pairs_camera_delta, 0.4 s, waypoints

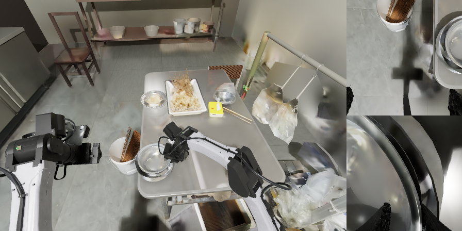R -27 227 833, -38 61 69, 91 40 14, 28. L -316 147 593, 0 29 96, 100 -7 3, 94. Camera 838, -2 -69 -72

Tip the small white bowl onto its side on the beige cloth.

R: position x=+15 y=-56 z=-57 rotation rx=+12.3 ry=-5.5 rz=+1.7 grip=+8 | L: position x=+0 y=+0 z=+0
